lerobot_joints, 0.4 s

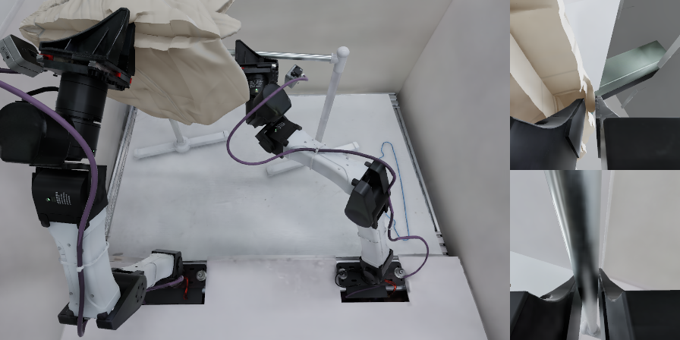R joints 50 116 111 35 46 66, 453 76 484, 94 0 33, 33 -3 -94, 15. L joints -7 66 119 -23 6 -93, 218 229 710, 85 -20 49, -48 11 87, 9. Camera -161 47 956, 49 0 -87, -1 -100 -1
{"right_j1.pos": 49.8, "right_j2.pos": 116.0, "right_j3.pos": 110.7, "right_j4.pos": 35.2, "right_j5.pos": 46.0, "right_j6.pos": 65.8, "right_grip.pos": 17, "left_j1.pos": -6.6, "left_j2.pos": 65.9, "left_j3.pos": 119.0, "left_j4.pos": -22.9, "left_j5.pos": 6.1, "left_j6.pos": -93.1, "left_grip.pos": 11}

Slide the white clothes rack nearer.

{"right_j1.pos": 50.1, "right_j2.pos": 114.2, "right_j3.pos": 106.7, "right_j4.pos": 39.9, "right_j5.pos": 44.7, "right_j6.pos": 65.0, "right_grip.pos": 15, "left_j1.pos": -5.9, "left_j2.pos": 66.2, "left_j3.pos": 119.5, "left_j4.pos": -23.9, "left_j5.pos": 7.2, "left_j6.pos": -93.6, "left_grip.pos": 0}
